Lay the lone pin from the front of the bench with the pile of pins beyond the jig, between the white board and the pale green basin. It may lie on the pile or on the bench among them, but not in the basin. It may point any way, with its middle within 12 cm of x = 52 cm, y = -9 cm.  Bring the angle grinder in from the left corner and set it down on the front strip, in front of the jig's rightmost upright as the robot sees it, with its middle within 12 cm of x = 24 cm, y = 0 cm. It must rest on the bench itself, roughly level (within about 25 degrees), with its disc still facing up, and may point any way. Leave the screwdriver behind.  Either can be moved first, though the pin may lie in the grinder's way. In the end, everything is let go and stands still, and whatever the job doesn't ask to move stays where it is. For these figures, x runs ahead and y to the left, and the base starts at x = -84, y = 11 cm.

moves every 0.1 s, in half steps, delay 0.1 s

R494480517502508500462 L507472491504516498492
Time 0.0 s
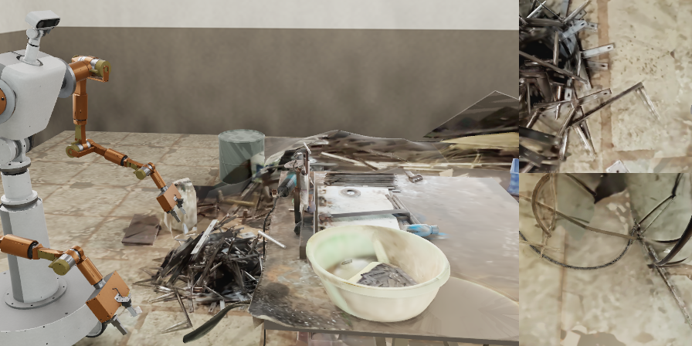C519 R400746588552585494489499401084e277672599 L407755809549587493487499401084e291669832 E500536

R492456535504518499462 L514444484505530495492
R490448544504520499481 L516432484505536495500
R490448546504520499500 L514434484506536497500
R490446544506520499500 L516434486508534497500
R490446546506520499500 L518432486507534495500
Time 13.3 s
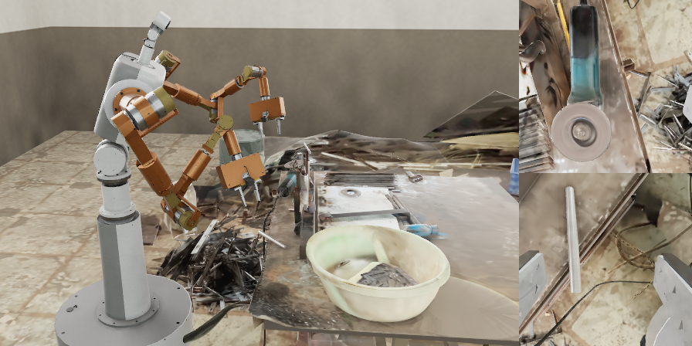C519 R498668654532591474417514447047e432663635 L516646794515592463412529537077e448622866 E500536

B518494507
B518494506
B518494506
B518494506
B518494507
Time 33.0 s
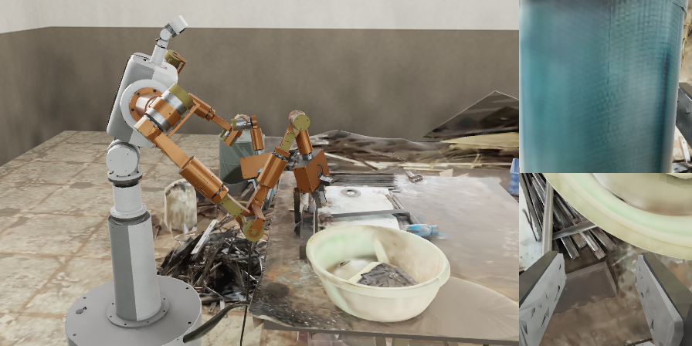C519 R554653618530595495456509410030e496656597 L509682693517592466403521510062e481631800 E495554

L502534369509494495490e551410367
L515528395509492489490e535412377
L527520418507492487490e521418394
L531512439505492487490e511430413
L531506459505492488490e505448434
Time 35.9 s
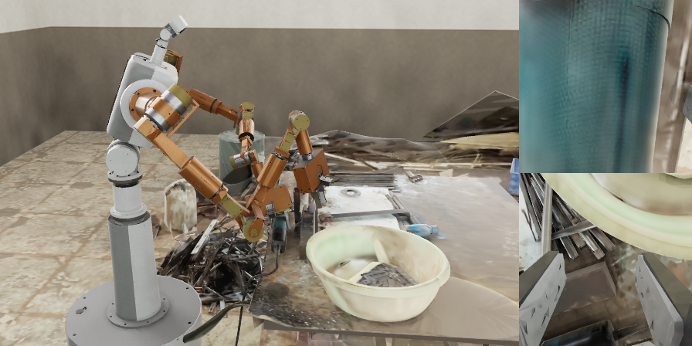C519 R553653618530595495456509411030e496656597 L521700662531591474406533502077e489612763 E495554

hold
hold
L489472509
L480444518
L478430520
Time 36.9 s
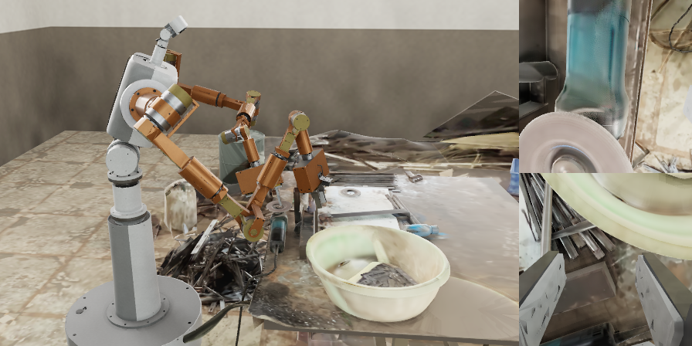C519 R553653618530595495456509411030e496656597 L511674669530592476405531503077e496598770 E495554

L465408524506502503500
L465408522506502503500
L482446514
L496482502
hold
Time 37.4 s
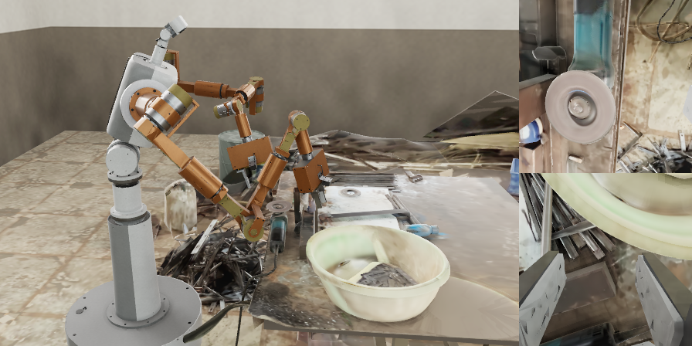C519 R553653618530595495456509411030e496656597 L505657673528594478405530505077e499586772 E495554

hold
hold
hold
hold
hold
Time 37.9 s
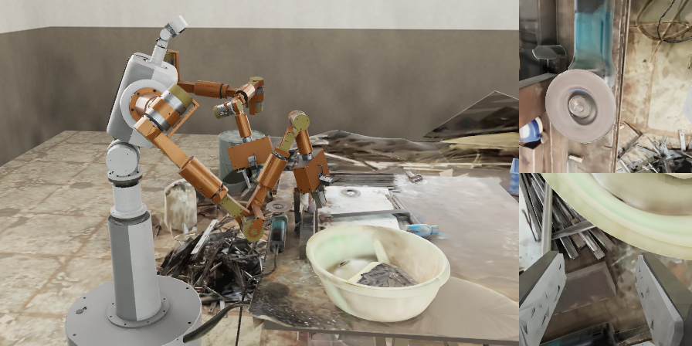C519 R553653618530595495456509411030e496656597 L505657673528594479405530505077e499586772 E495554

hold
hold
hold
hold
hold
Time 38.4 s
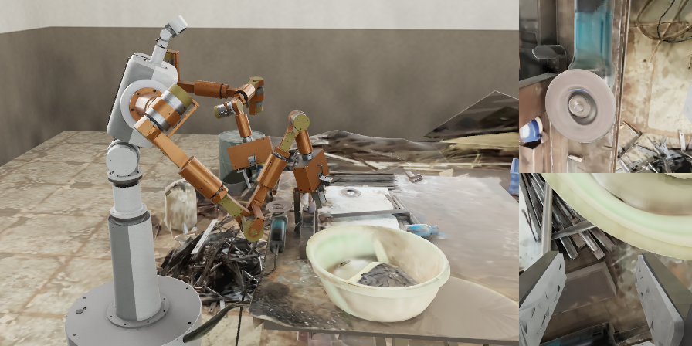C519 R553653618530595495456509411030e496656597 L505657673528594479405530505077e499586772 E495554

hold
hold
hold
hold
hold
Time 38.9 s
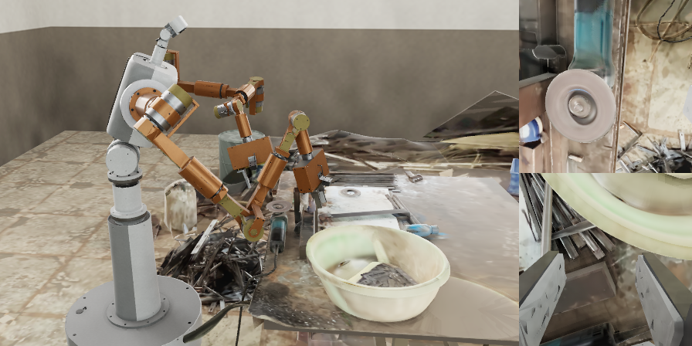C519 R553653618530595495456509411030e496656597 L505657673528594479405530505077e499586772 E495554

done
